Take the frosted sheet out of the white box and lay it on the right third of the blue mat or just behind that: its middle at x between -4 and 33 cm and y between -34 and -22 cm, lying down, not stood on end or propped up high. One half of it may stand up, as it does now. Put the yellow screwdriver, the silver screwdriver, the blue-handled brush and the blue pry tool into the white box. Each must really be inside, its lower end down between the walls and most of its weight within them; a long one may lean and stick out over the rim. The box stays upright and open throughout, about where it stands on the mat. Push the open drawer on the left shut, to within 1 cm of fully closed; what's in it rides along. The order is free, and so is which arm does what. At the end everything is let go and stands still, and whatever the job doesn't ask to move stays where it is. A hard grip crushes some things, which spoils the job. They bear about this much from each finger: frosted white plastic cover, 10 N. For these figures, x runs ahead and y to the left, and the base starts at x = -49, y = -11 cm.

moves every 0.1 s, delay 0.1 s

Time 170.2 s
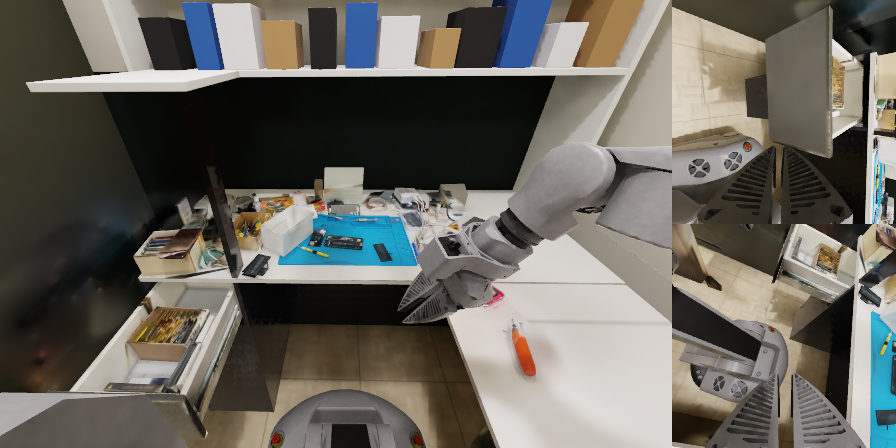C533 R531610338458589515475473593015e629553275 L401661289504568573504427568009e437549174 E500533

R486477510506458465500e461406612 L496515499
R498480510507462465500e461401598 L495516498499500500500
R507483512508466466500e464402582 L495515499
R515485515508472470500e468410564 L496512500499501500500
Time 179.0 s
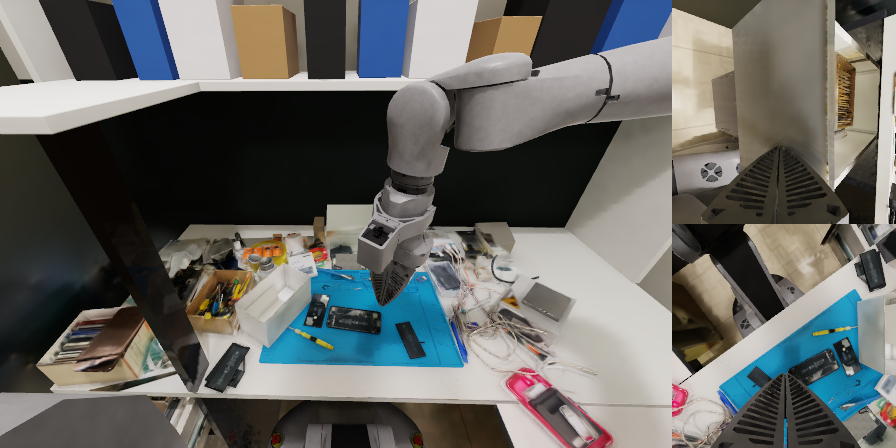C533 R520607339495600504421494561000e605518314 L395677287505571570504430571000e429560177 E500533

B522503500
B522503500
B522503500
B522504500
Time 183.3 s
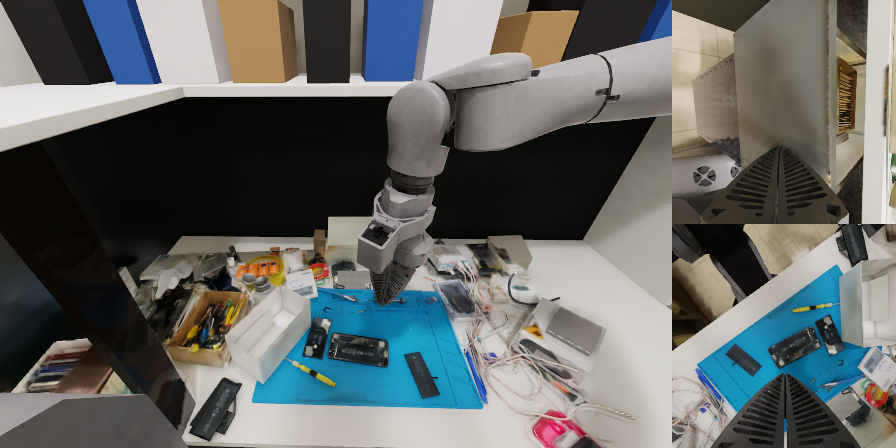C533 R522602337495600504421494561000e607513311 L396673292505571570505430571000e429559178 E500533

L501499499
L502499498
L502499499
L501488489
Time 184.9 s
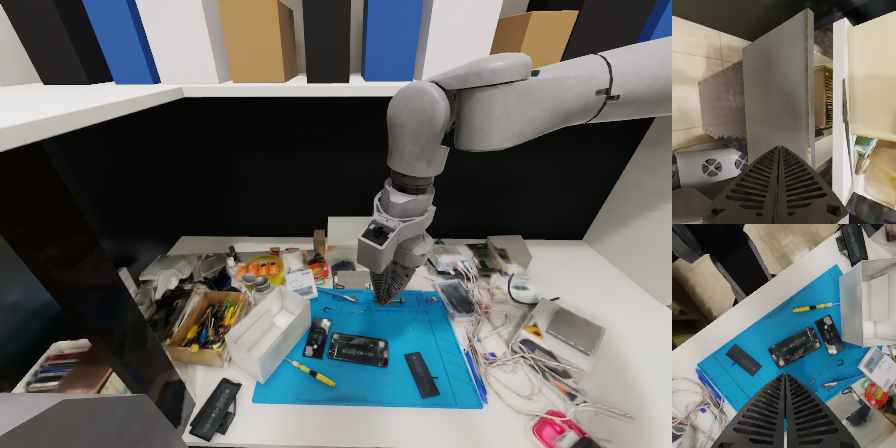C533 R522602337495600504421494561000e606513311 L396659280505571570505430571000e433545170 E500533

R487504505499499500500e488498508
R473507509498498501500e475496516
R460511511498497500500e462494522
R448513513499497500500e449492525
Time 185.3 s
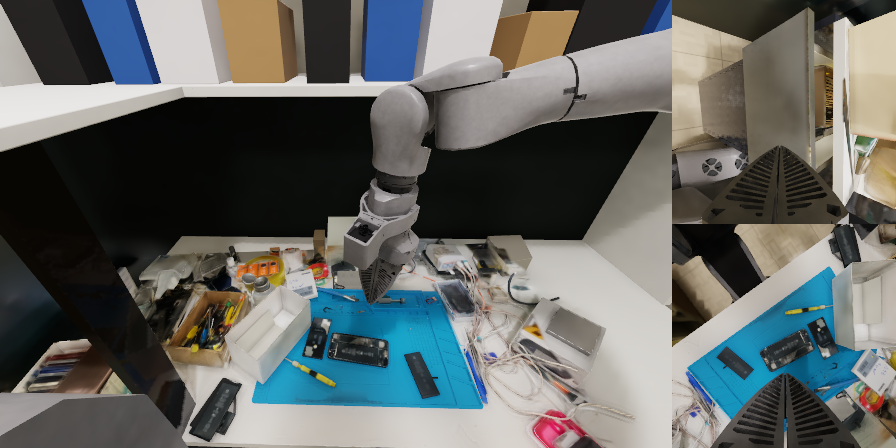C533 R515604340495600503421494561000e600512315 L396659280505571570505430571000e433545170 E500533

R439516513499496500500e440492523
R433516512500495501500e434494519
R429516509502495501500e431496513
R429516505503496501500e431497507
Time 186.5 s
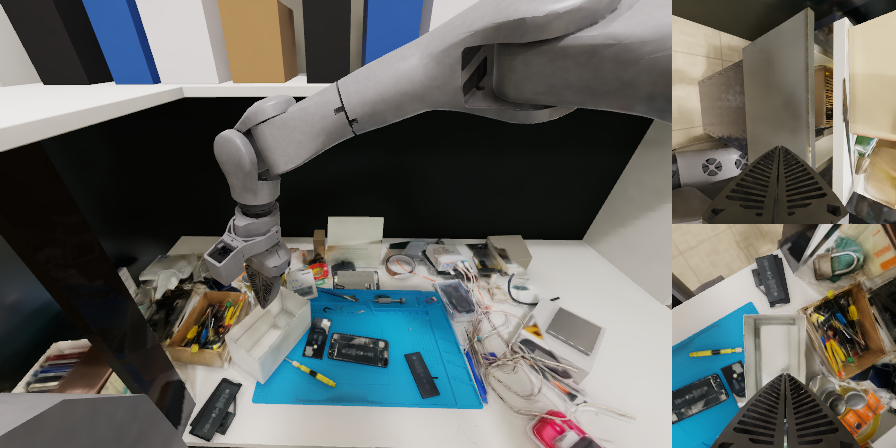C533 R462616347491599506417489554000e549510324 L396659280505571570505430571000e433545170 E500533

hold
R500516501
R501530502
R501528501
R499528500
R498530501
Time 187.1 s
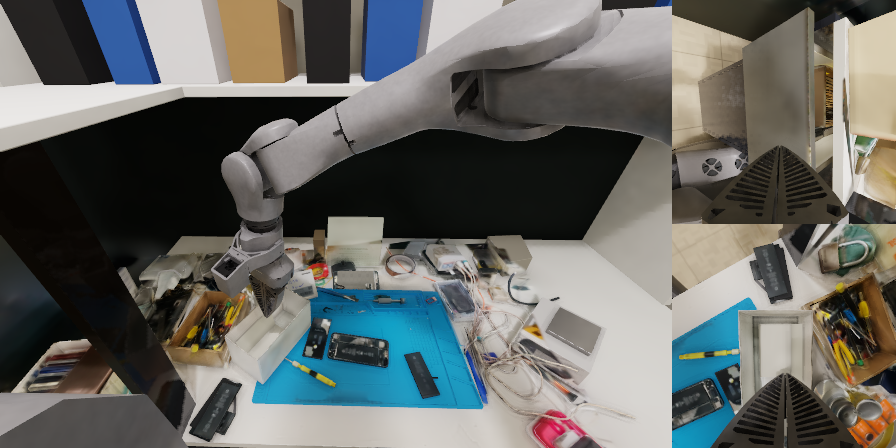C533 R462625348491599506417489554000e549514324 L396659280505571570505430571000e433545170 E500533

R499530500
R499520499
R499517499
R499516500
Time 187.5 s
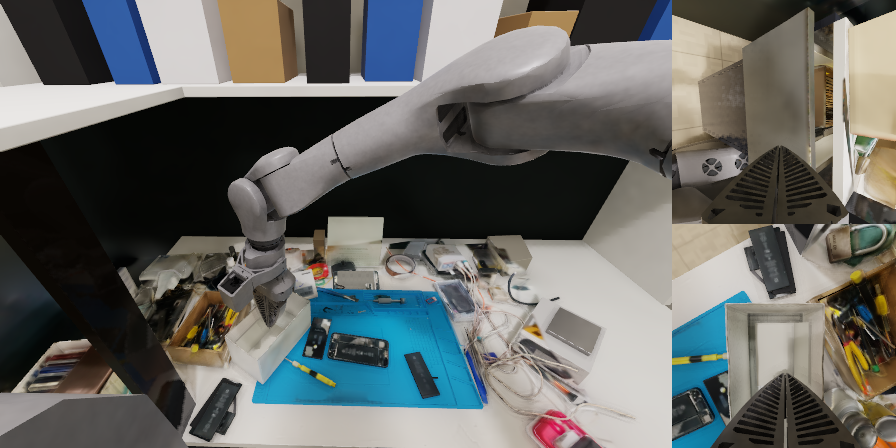C533 R462635348491599506417489554000e547521324 L396659280505571570505430571000e433545170 E500533

R499515500
R499512500e502515499
R499510500e502514500
R500508498
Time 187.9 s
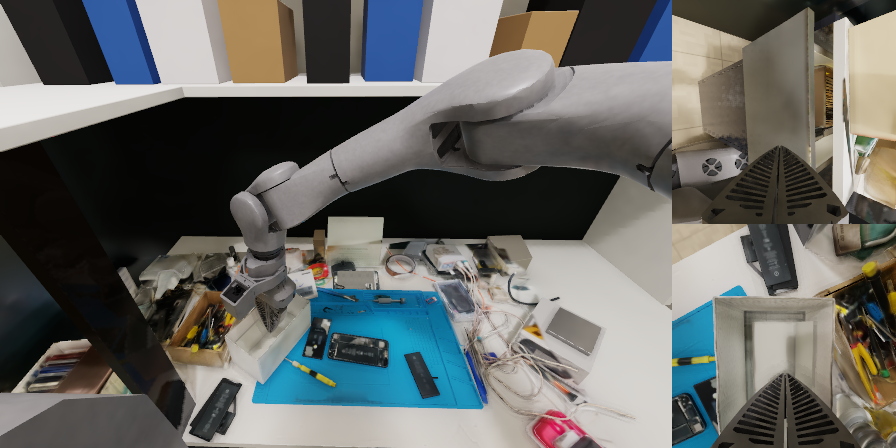C533 R461639349491599506416489553000e547524323 L396659280505571570505430571000e433545170 E500533

R500506500
R500506502
R500506502
R501506501
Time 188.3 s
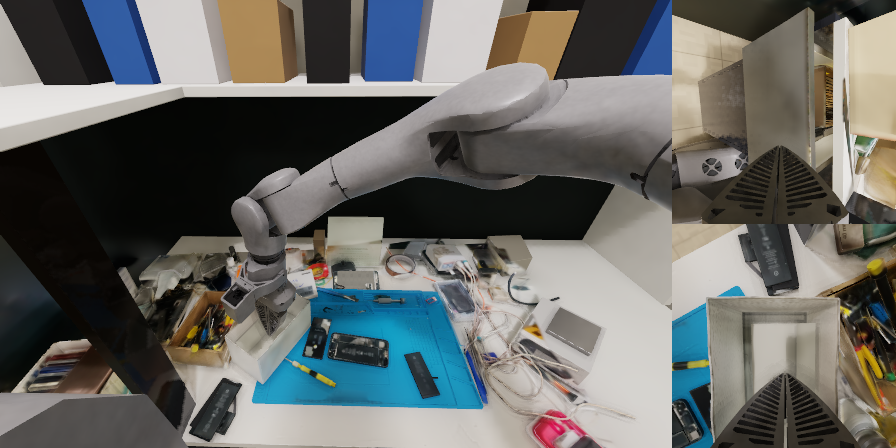C533 R461641348490599506417489554000e547527323 L396659280505571570505430571000e433545170 E500533

R500505500
R500503500e503507500
R500502501e503507500
hold
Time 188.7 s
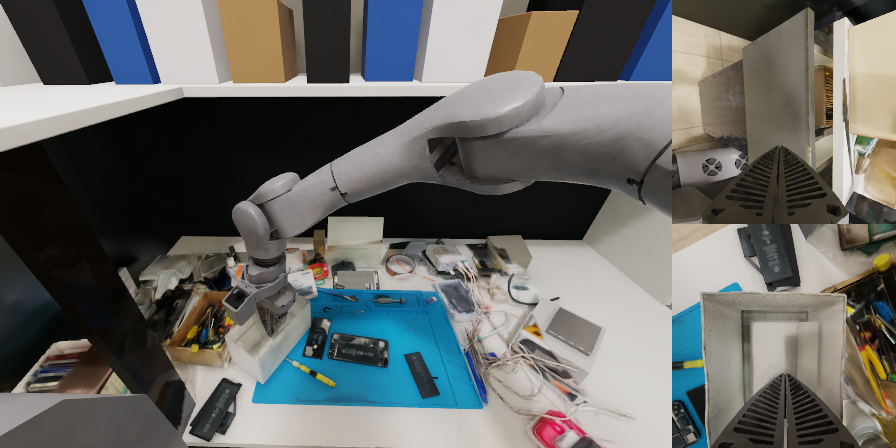C533 R461643348490599506416489553000e547529323 L396659280505571570505430571000e433545170 E500533

hold
hold
hold
R500500501501500500500
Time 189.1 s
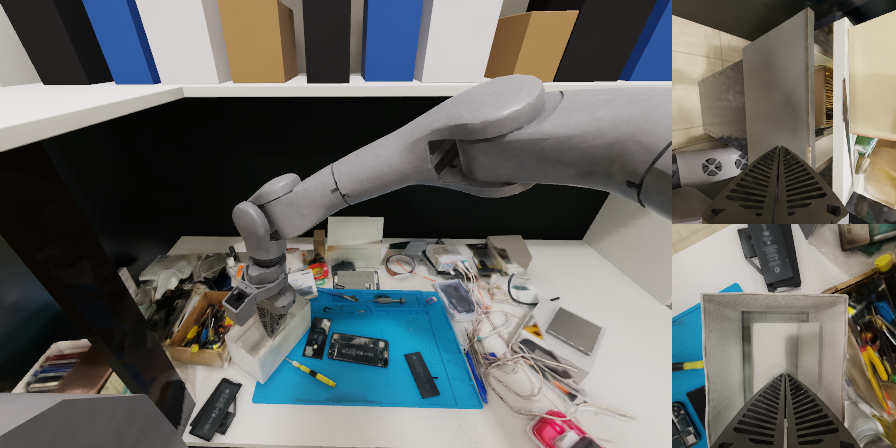C533 R461643348491599506416489554000e547529323 L396659280505571570505430571000e433545170 E500533

R500501500
hold
hold
R499501500
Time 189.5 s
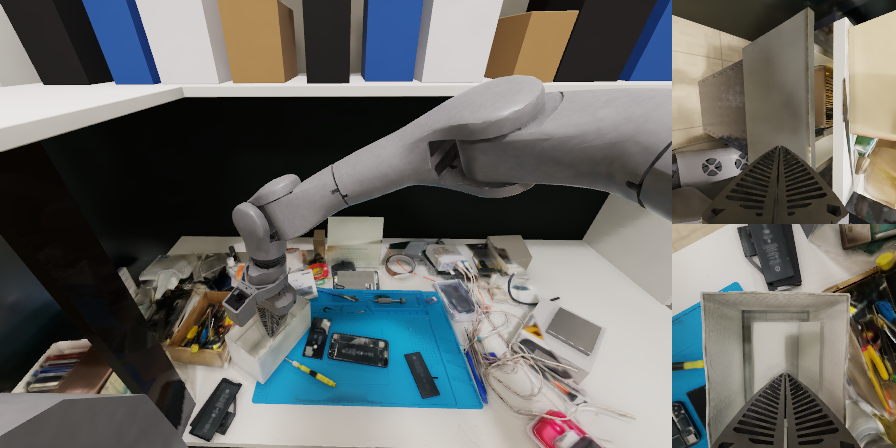C533 R462643349491599506416489554000e547530323 L396659280505571570505430571000e433545170 E500533

hold
R500501500e503507500
R500501500e503507500
R502503498
R501502500
hold
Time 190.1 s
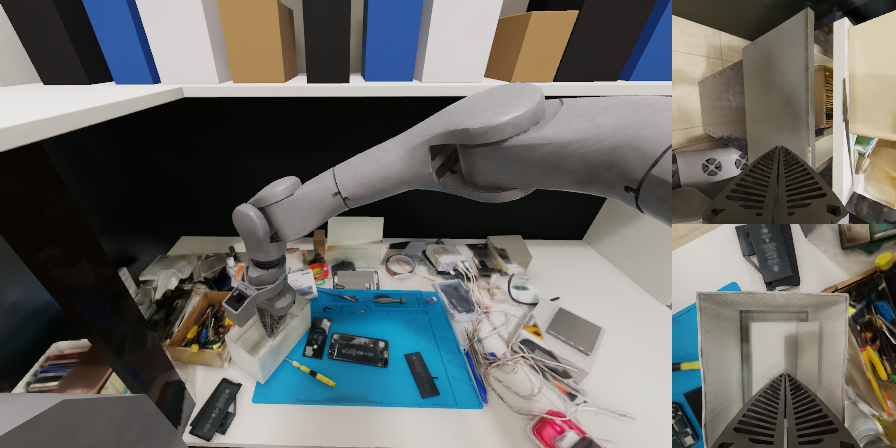C533 R461643349490599507416488554000e547531323 L396659280505571570505430571000e433545170 E500533

hold
R500502499
R500502499
hold
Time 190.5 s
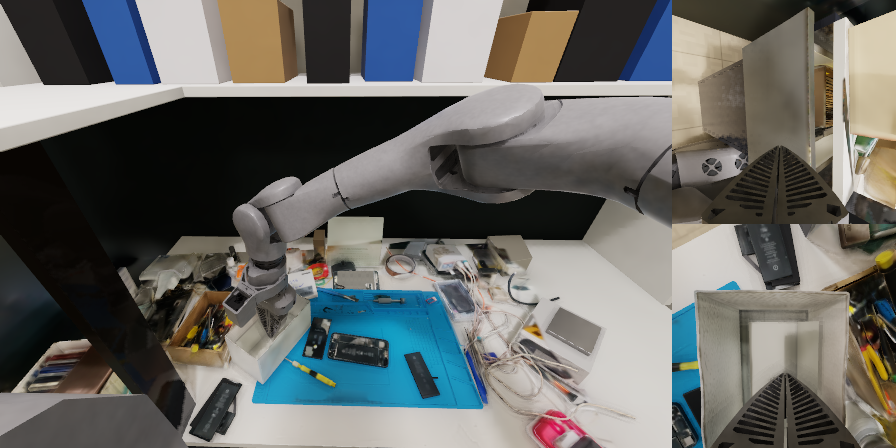C533 R461644349490599507417488554000e547531323 L396659280505571570505430571000e433545170 E500533

R500501500
Re503506500
Re503506500
hold
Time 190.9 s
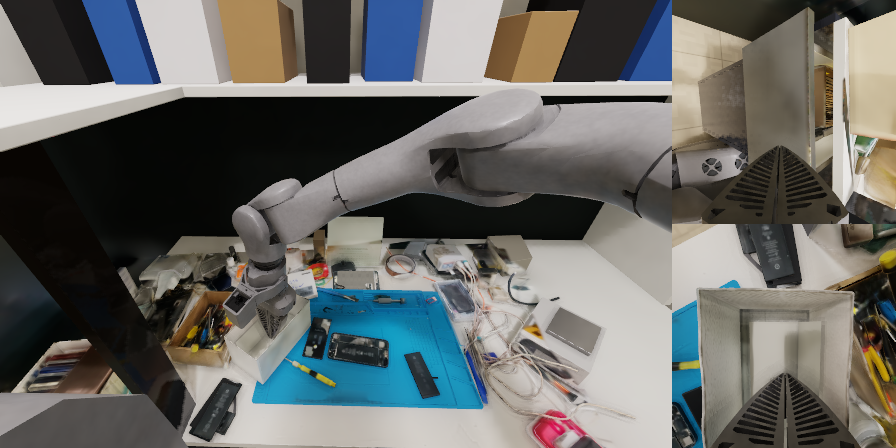C533 R461644349491599507416488553000e547533323 L396659280505571570505430571000e433545170 E500533

hold
hold
hold
hold
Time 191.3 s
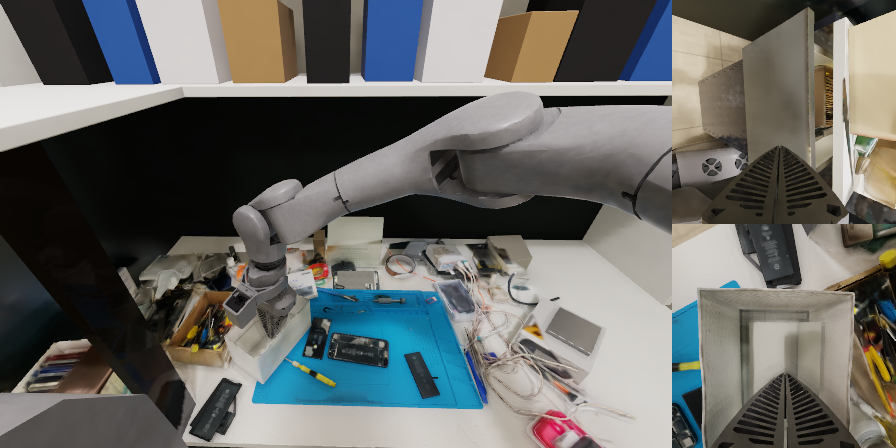C533 R461644349491599507416488554000e548533323 L396659280505571570505430571000e433545170 E500533

R501500499499500499500
R503501498499500498500
R503501497498499497500
R504501495498499497500
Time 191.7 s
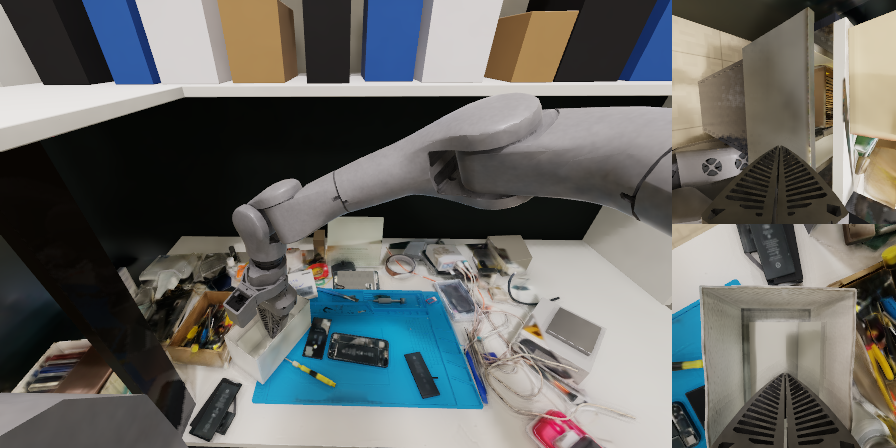C533 R463644348493600505416491554000e547533322 L396659280505571570505430571000e433545170 E500533

R504501495498500497500
R505502495498500497500
R504502496498500497500
R504502495498499498500
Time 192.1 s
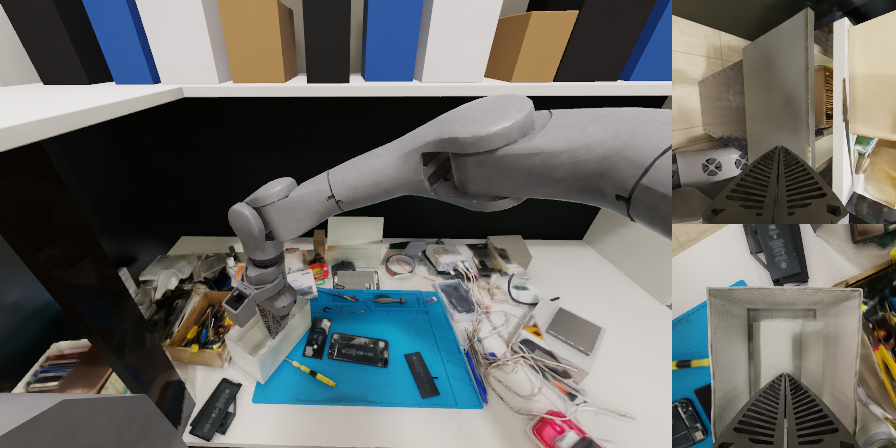C533 R464644348497600504416495554000e546533322 L396659280505571570505430571000e433545170 E500533

R502492496499499500500
R501482497501500502500
R497472500505501508517
R493468501508501513517
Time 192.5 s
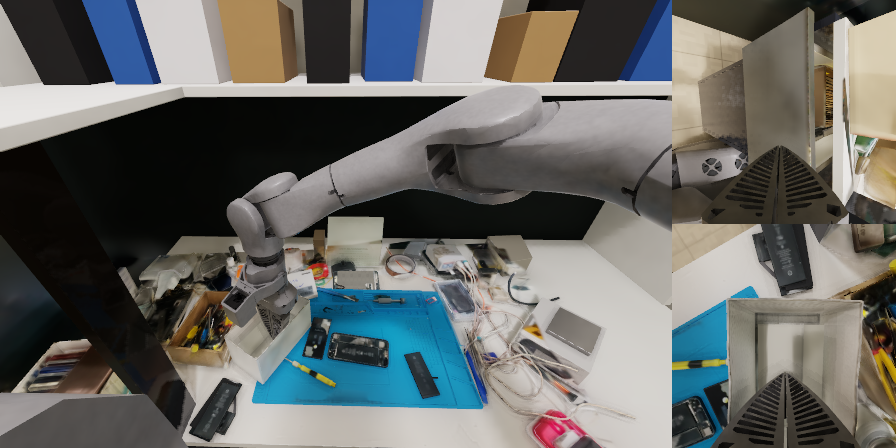C533 R464641346494600504416493553002e548531323 L396659280505571570505430571000e433545170 E500533

R492472500508501514515
R489478500508501513500
R492488501506500509500e516492502
R495495502504500506500e509495501
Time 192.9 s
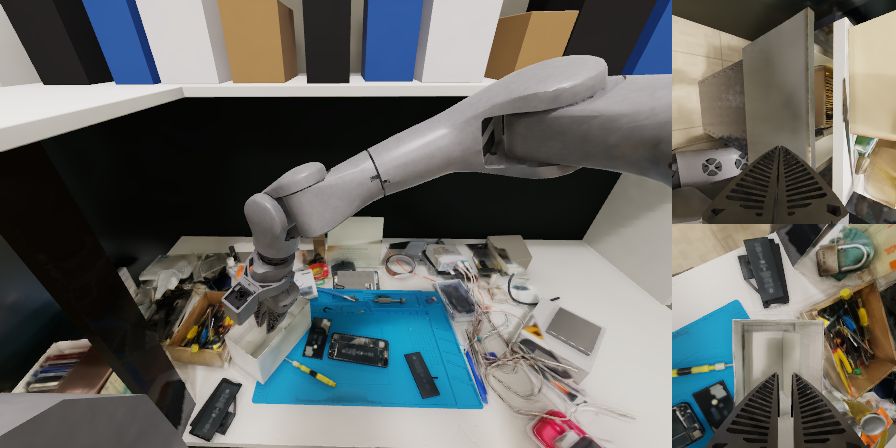C533 R459631345476596515419472551017e560526325 L396659280505571570505430571000e433545170 E500533

R497499502503500504500
R498500501502501503500
hold
R502502500
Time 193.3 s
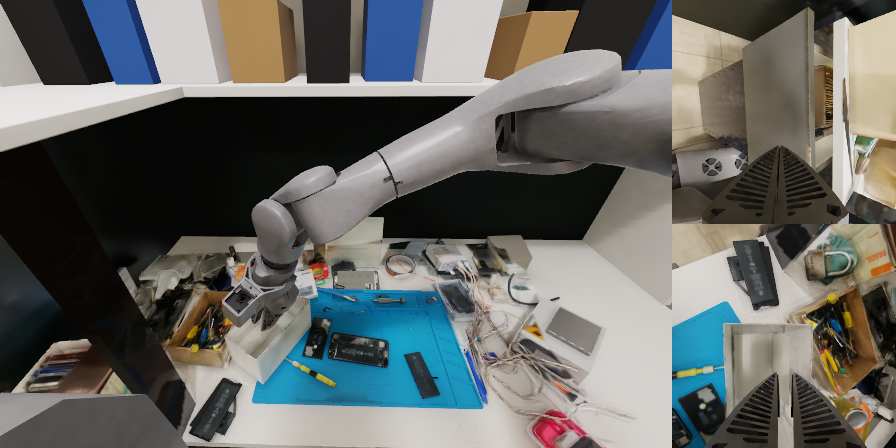C533 R457630346470594519421465550017e562525325 L396659280505571570505430571000e433545170 E500533

R501501500
hold
hold
R499505503500501501500
R496508505501501502500
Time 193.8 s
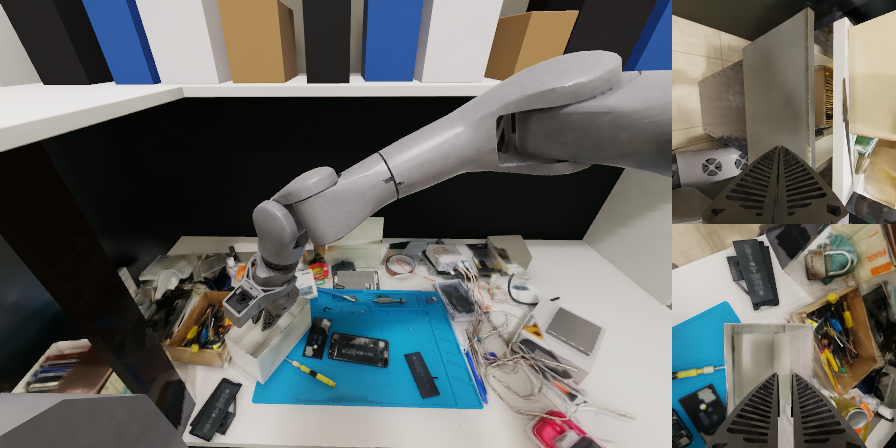C533 R457630346470593519421464550017e562525325 L396659280505571570505430571000e433545170 E500533

R497510503
R499510501
R499511499
R498511499
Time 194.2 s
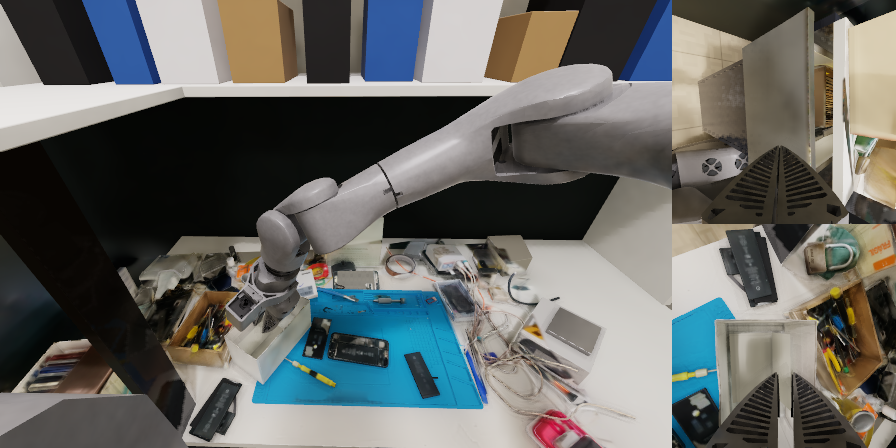C533 R456635347469593520422463551017e562528325 L396659280505571570505430571000e433545170 E500533

R498506499500500500490
R498502499500500500490
hold
R499499500500500500505
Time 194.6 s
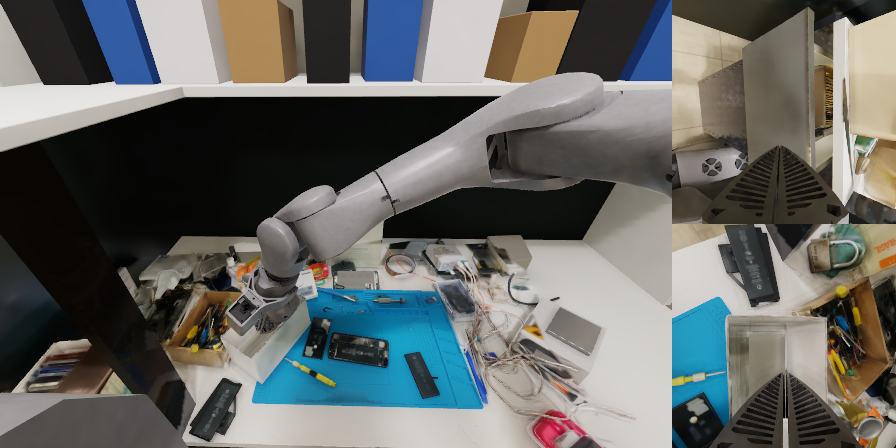C533 R456636347469593520422463551002e562529325 L396659280505571570505430571000e433545170 E500533

hold
hold
R499491499
R500482500
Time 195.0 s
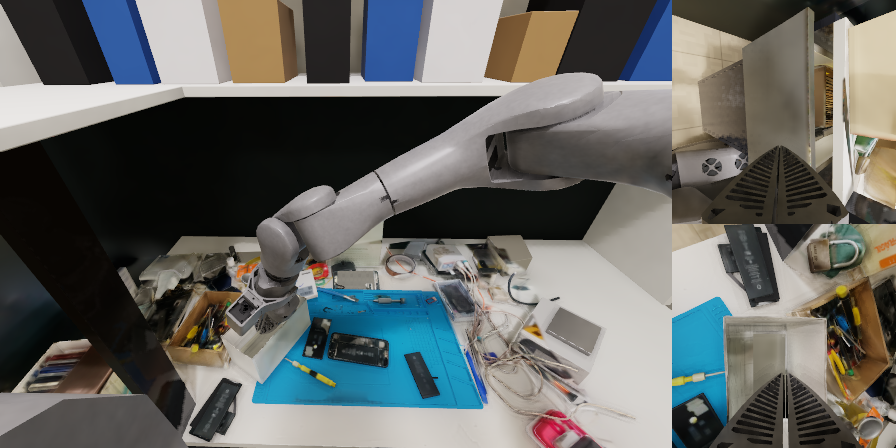C533 R456636347469593520422463551002e562528325 L396659280505571570505430571000e433545170 E500533

R500474500
R501471501
R500463501
R501457502
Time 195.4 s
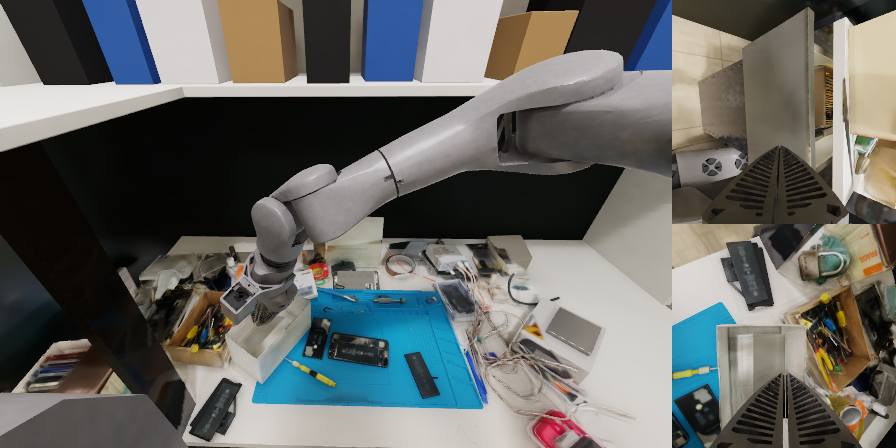C533 R456627347469593520422463551002e563523325 L396659280505571570505430571000e433545170 E500533

R503454504
R505455505500499500500
R513461512500492500500
R522468518500486500500
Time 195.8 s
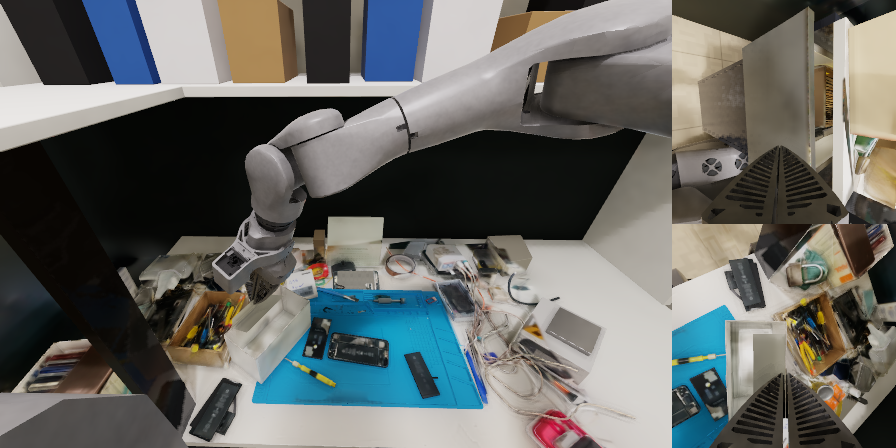C533 R457610348469593519421464549002e566514325 L396659280505571570505430571000e433545170 E500533

R527472525501485500500
R527474524501486501500
R516484515500492501500
R507494507
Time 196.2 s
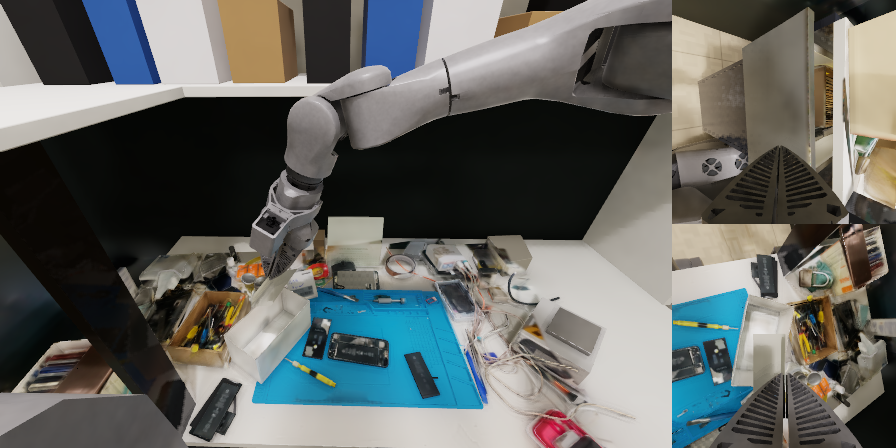C533 R467600356465593513413463533002e577509324 L396659280505571570505430571000e433545170 E500533

R502499501
hold
hold
hold
hold
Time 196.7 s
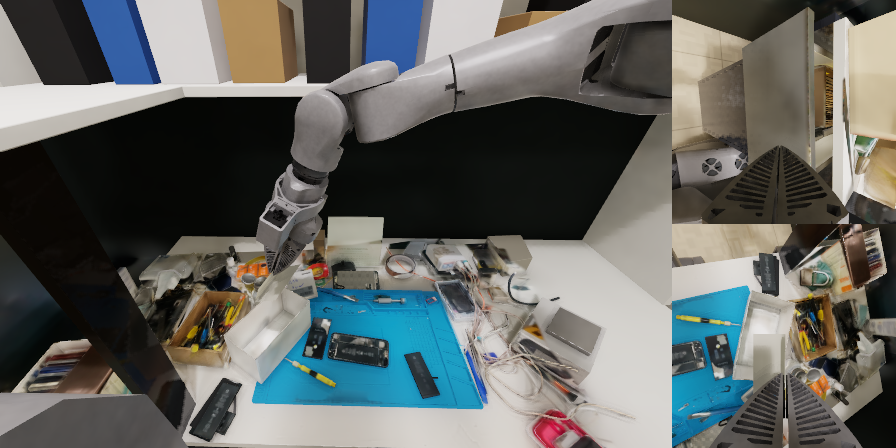C533 R467599356465593513413463533002e579509323 L396659280505571570505430571000e433545170 E500533

hold
R507502506501500499500e504499499
R527508523504500499500e517498495
R555515542507501499500e536498489
R581521551508502498500e552499481
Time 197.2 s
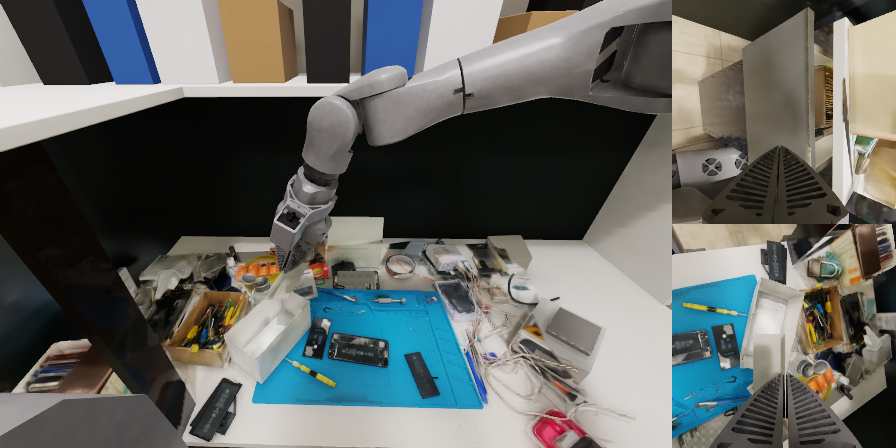C533 R475603362467593516412463531002e584508321 L396659280505571570505430571000e433545170 E500533

R600526546506502498500e561501472
R612532529503501499500e565504463
R614537505e565507454
R604539480497501501500e559511448
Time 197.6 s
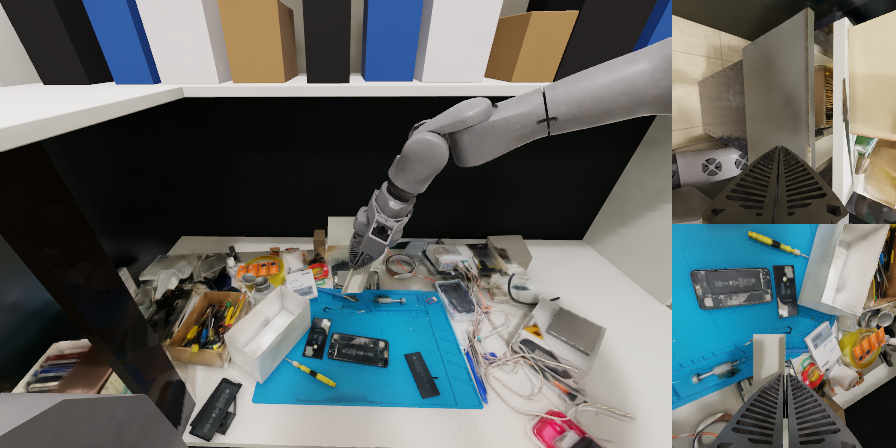C533 R523619375471593522411465529002e609510307 L396659280505571570505430571000e433545170 E500533

R585537461494500503500e549514447
R563533453493500505500e537514451
R541525455494500505500e527512460
R521513470497500504500e515508474
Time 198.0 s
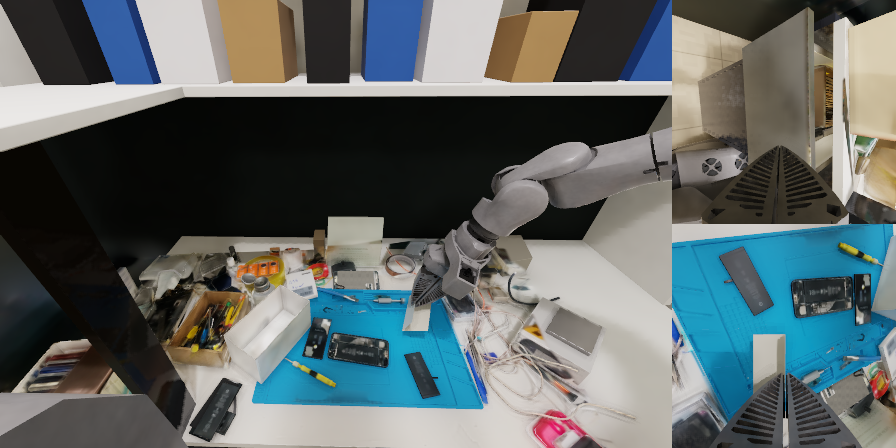C533 R551634357468594514412465532002e624514291 L396659280505571570505430571000e433545170 E500533

R506503488e506504488
hold
R498498502
R498499502
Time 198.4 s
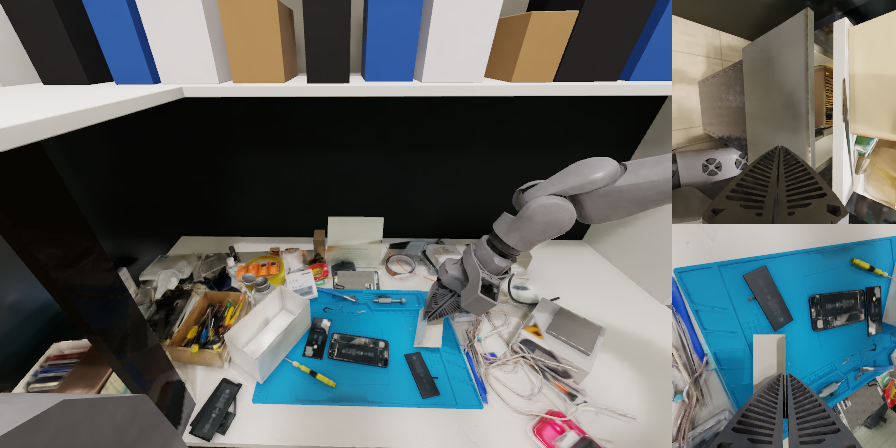C533 R553635353466593513413463532002e627516286 L396659280505571570505430571000e433545170 E500533

R498499501
R498499501
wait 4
R500504500
R500508500
R501506501500500500512
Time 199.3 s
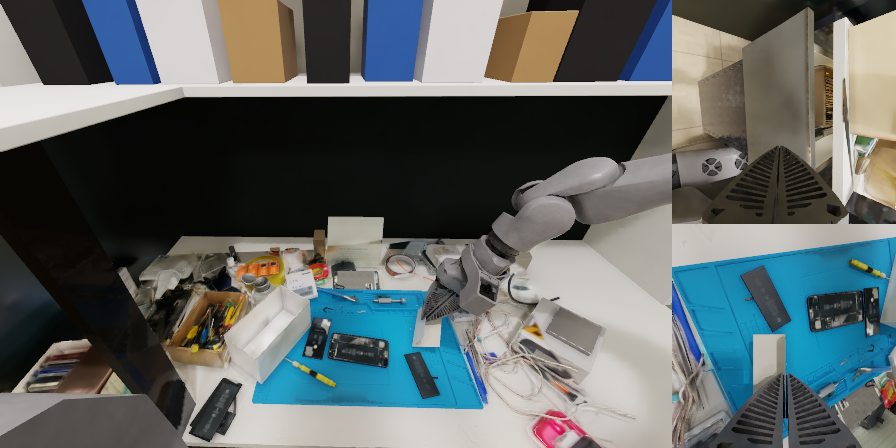C533 R552636354465593513413463532002e627516286 L396659280505571570505430571000e433545170 E500533

R501503501500501500512
R501501501500500500508
hold
hold
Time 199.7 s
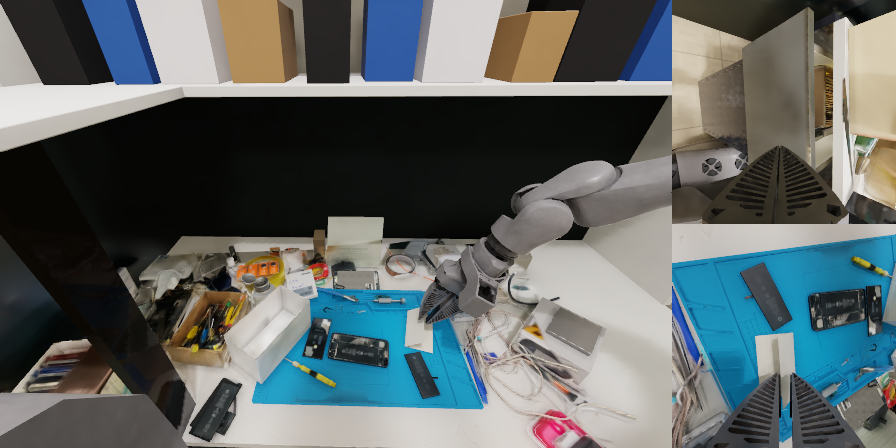C533 R552637354465593513413463532014e627517286 L396659280505571570505430571000e433545170 E500533

hold
hold
R505489498
R508478497
R510473497498496494487
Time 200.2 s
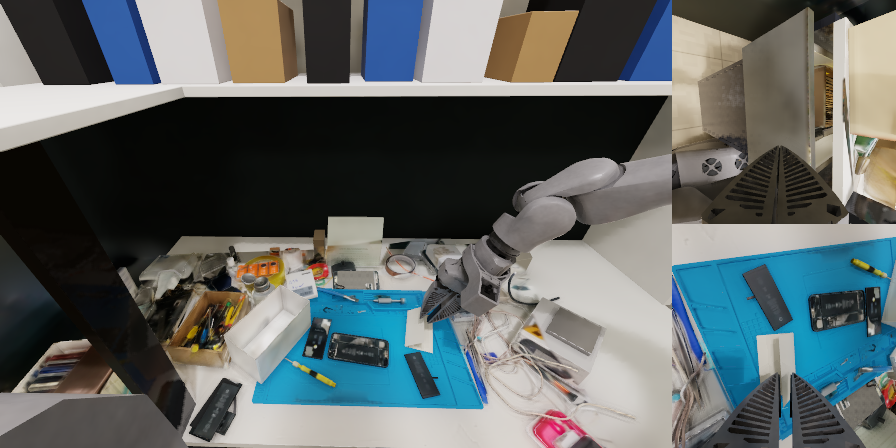C533 R553634354465593513413463531014e627516286 L396659280505571570505430571000e433545170 E500533

R510473496495491489487
R505482500497493492500
R501492502500497497500
hold
